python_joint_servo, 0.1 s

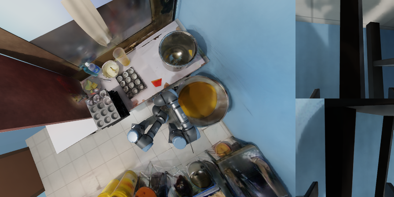R joints -56 -181 -79 -87 17 166, 580 -302 369, 29 -95 -6, -96 -29 1, 88. L joints -121 -224 -21 46 83 182, 569 -317 243, 75 -58 -31, 61 79 -1, 87. Camera 304 -36 1956, 7 14 -99, 10 -99 -13
right.servo_j([-0.978, -3.158, -1.384, -1.514, 0.303, 2.904])
right.gripper.move(0.088)
left.servo_j([-2.111, -3.901, -0.358, 0.795, 1.457, 3.170])
left.gripper.move(0.087)

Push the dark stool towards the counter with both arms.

finish()
